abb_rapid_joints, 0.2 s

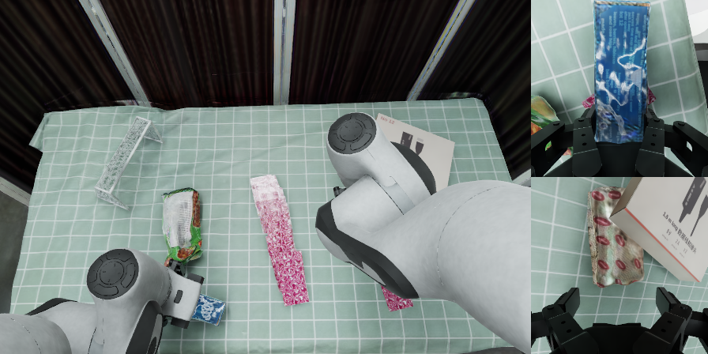R joints 15 10 -10 -139 -33 146 -25, 492 -257 111, 6 -33 -94, 21 -92 33, 85. L joints -2 1 -14 -173 -9 173 54, 291 173 42, 0 -2 -100, -96 29 0, 44. Camera 209 -35 888, 39 1 -92, -1 -100 -2
T_ROB_R: MoveAbsJ [14.5,9.9,-10.4,-139.1,-32.7,146.5,-25.5], vmax, fine, tool0;
T_ROB_R: g_MoveTo 84.7;
T_ROB_L: MoveAbsJ [-2.0,0.8,-14.3,-172.5,-8.5,173.1,53.8], vmax, fine, tool0;
T_ROB_L: g_MoveTo 44.3;

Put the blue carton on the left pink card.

T_ROB_R: MoveAbsJ [14.8,11.0,-10.6,-138.2,-33.7,147.0,-24.1], vmax, fine, tool0;
T_ROB_R: g_MoveTo 85.0;
T_ROB_L: MoveAbsJ [-2.0,1.4,-14.0,-172.0,-7.6,173.2,51.7], vmax, fine, tool0;
T_ROB_L: g_MoveTo 4.2;
